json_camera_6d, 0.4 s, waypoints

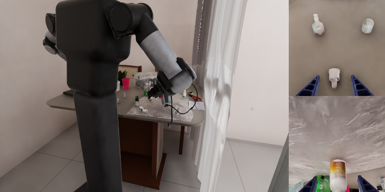R 54 14 1132, -31 52 79, -87 17 -45, 54. L -262 -22 1238, 79 61 -11, -37 32 -87, 42. Camera 442, 0 -94 -35
{"right": {"position": [0.054, 0.014, 1.132], "rotation": [0.369, 0.838, -0.402, -0.875, 0.168, -0.455], "gripper": 0.054}, "left": {"position": [-0.262, -0.022, 1.238], "rotation": [0.495, -0.729, -0.472, -0.365, 0.319, -0.875], "gripper": 0.042}}

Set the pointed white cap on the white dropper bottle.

{"right": {"position": [0.047, 0.019, 1.147], "rotation": [0.370, 0.839, -0.400, -0.871, 0.164, -0.463], "gripper": 0.051}, "left": {"position": [-0.255, -0.010, 1.241], "rotation": [0.492, -0.725, -0.482, -0.365, 0.330, -0.870], "gripper": 0.036}}
